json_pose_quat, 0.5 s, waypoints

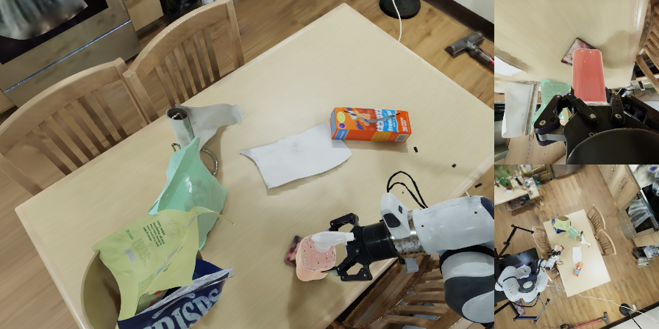R 533 151 110, 44 64 -63, -82 57 1, 68. Camera 499 395 918, 35 -29 -89, -64 -77 0
{"arm": {"position": [0.533, 0.151, 0.110], "rotation": [0.378, -0.415, 0.803, 0.202], "gripper": 0.068}}

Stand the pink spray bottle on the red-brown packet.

{"arm": {"position": [0.548, 0.141, 0.112], "rotation": [0.392, -0.396, 0.807, 0.197], "gripper": 0.028}}
